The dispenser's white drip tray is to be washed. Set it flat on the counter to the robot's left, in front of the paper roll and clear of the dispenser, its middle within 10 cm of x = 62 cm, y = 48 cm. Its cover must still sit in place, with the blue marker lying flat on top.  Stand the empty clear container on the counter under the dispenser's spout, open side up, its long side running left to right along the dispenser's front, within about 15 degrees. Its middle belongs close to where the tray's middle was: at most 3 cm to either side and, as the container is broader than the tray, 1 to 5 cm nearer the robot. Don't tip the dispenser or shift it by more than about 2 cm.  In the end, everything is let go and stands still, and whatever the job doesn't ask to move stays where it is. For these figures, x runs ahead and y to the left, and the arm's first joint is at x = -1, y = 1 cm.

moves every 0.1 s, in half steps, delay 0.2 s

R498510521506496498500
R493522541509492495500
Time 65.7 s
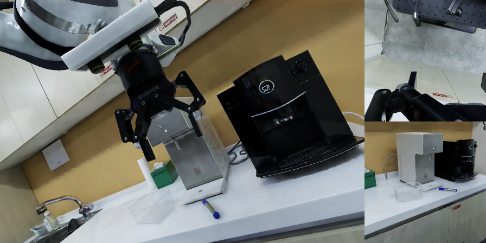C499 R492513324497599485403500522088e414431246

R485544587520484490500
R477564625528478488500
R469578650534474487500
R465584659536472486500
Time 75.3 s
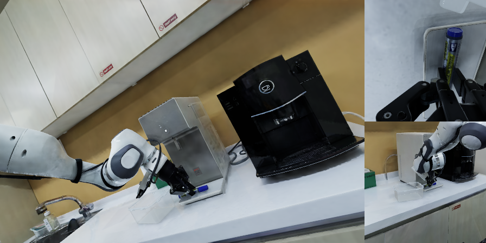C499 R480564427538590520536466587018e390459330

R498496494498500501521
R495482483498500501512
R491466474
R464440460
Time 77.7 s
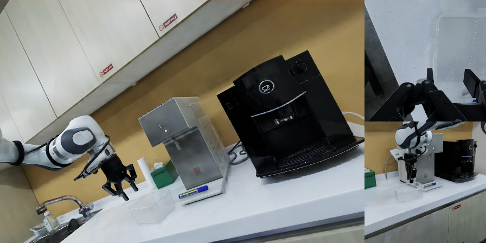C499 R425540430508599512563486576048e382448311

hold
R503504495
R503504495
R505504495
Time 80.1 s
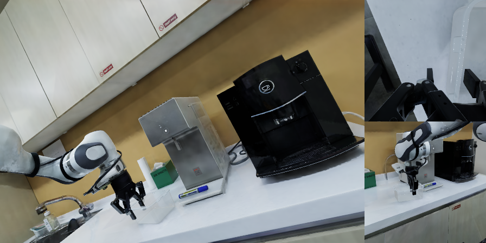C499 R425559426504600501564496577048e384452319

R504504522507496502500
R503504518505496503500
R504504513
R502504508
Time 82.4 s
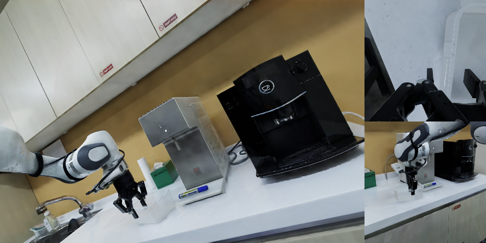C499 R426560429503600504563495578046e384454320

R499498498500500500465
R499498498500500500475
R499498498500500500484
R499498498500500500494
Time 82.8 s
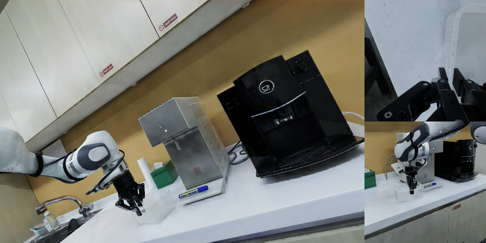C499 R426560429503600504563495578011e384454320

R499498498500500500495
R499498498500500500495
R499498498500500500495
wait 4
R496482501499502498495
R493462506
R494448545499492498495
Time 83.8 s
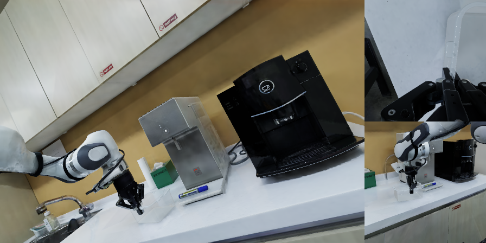C499 R426559429503600504563495578005e384454320

R494440583498482499495
R514456625496472499495
R536478654496464499495
R571508665493464498495
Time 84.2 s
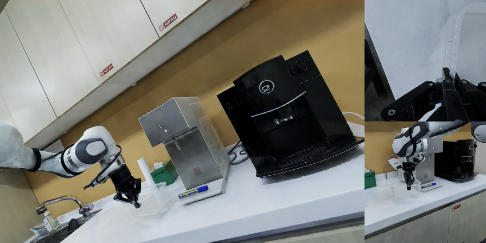C499 R424552435503600507559493580005e386454322

R594536667490464494495
R584560637490470493495
R565576608490472493495
R534580571488480493495
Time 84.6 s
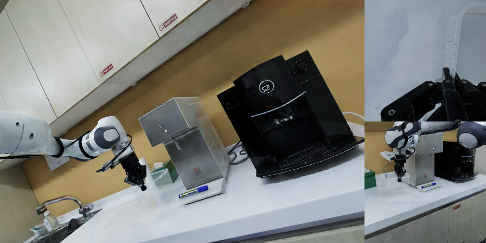C499 R432546456499600510547492588005e398461335

R508576545488486495495
R495566528491490496495
R492558515491492498495
R494552508492494500495
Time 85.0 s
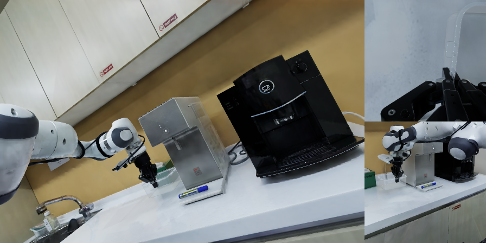C499 R440552467502600508540492591005e407473346

R497548503492496502495
R501544502492498502495
R501542502492498502495
R501540502492498502495
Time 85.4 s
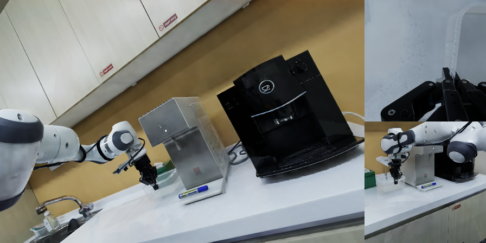C499 R439555468503600508538492592005e407476347

R498540501492498502495
R498540501492498502495
R498540501492498502495
R499534502494498502495
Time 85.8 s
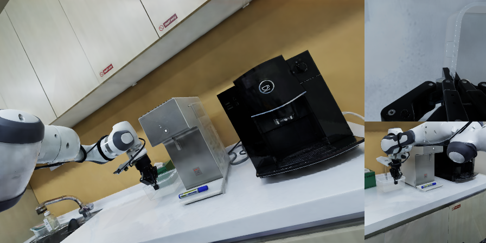C499 R439555468503600507538492592005e407476347

R498522507
R494506508
R491500505
R492500502
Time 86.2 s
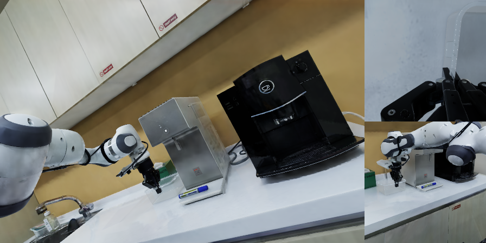C499 R440560468502600504538495593005e409479349

R492500500
R494500500
R496500499
hold
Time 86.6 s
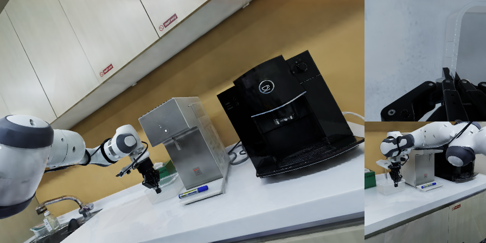C499 R439560468502600504537495593005e409480349

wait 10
R499500498500500500525
R499498498500500500525
R499496498500500500523
R504490499499500498514
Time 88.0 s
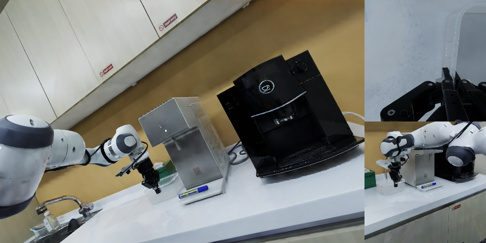C499 R439560468501600504537495593011e409480349

R505468496501500498505
R505446496
R507420479501496498500
R505398459501492496500
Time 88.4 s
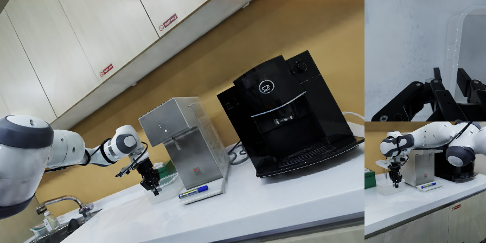C499 R438560468501600504537496593030e409480349

R509408419504478493500
R509436412502476491500
R506460374506464490500
R506480343509454487500
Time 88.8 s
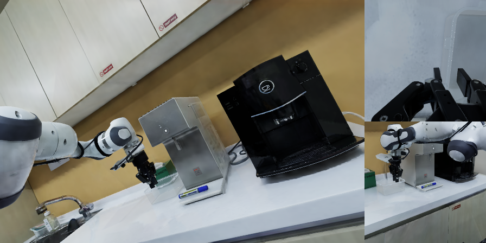C499 R438549466502600506534493594030e406472345

R505490310510446485500
R512500289508440485500
R520516272505440488500
R561546280500442494500
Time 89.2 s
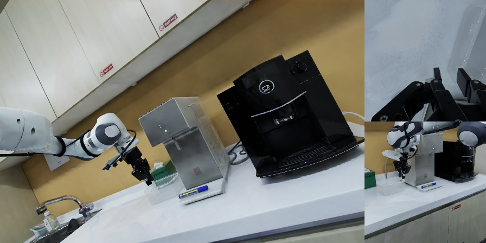C499 R439541453510598514515484598030e398456331

R593560306501442496500
R618554349503440497500
R630536385509440495500
R634526407511438495500
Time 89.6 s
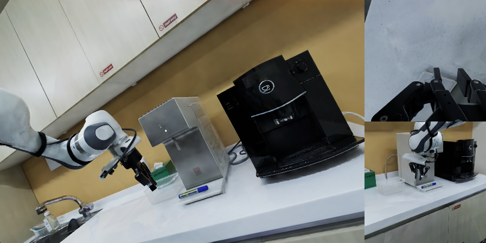C499 R451545427515597518491483598030e401439312

R640518420514438492500
R642516429514438492500
R644514435516440489500
R646516457516450491500
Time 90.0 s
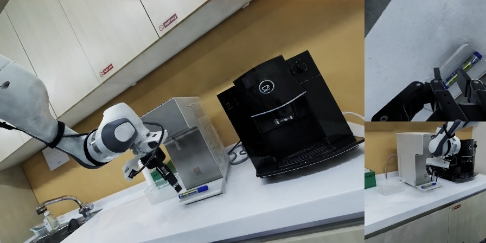C499 R474551412514596523466482593030e416433306

R651518477514458490500
R647528505509470489500
R647540530505480488500
R616552543499486490500
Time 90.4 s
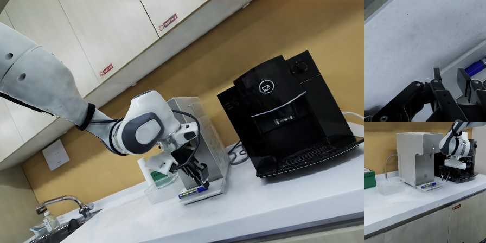C499 R496555403509594532449477582030e427433307

R586564549497488490500
R556562545495490491500
R537554537496490493500
R527540530498490492500
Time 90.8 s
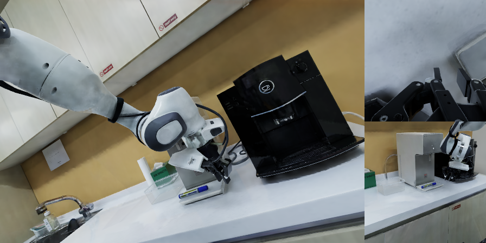C499 R511561405509593535445476580030e431439318

R523526525500490494500
R524516518500492494500
R523508514500492494500
R522502511500492494500
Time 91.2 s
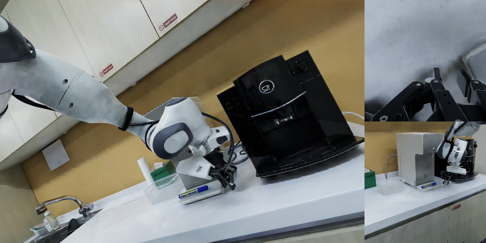C499 R512568409509594533445477580030e432444325

R519500509500492494500
R519498507503492495500
R519496507503492495500
R518496505501492496500
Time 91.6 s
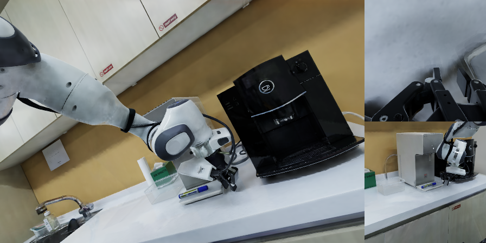C499 R512569410509594533444478580030e432445327

R518494505500492494500
R516496504501494496500
R509498504
R506500500
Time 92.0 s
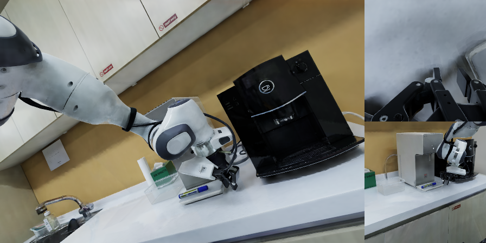C499 R514569410510594534443477579030e433446327

hold
hold
hold
hold
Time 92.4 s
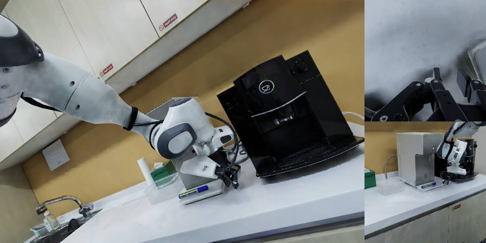C499 R515569410510594534441478578030e433446327

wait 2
R488500510499500498470
R477502521499500498470
R466502526499502498474
R457500526499504498483
R455500519499510498493
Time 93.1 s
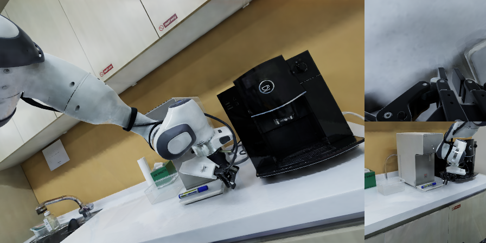C499 R513569412509593534440478577012e433446327

R453498511498512499500
R449500495498522501500
R439498488497528503500
R426500481497532503500
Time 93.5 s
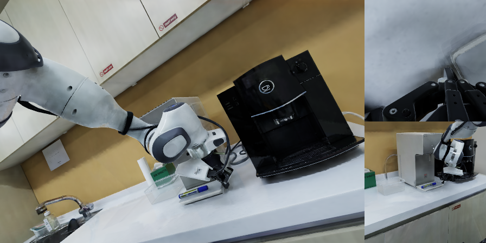C499 R511569415512593535443478579000e431446328

R419500477497534503500
R412500475497534505500
R412498475500534506500
R409498478500532506500
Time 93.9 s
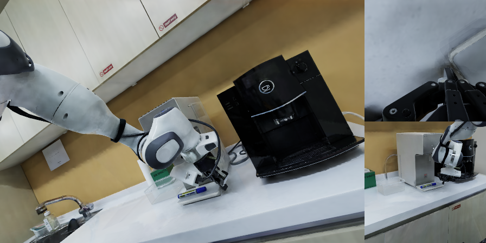C499 R508569412519593532456479587000e425446327

R405498481500532508500
R406498483500530508500
R411498485500530506500
R427498491502522506500
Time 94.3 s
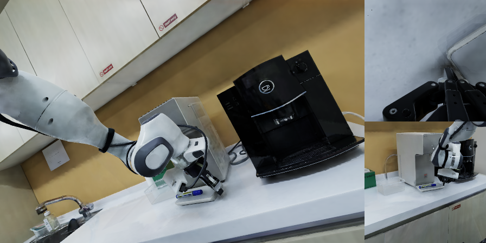C499 R502569409525593528472479594000e418445326

R441498498502512506500
R467498493499508504500
R491496482499506502500
R499496480
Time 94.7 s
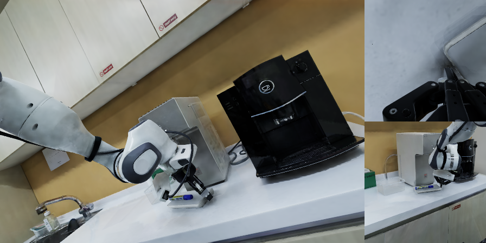C499 R492569409525593527481478595000e412444324

R497496480
R491498484
R487498491
R488496495
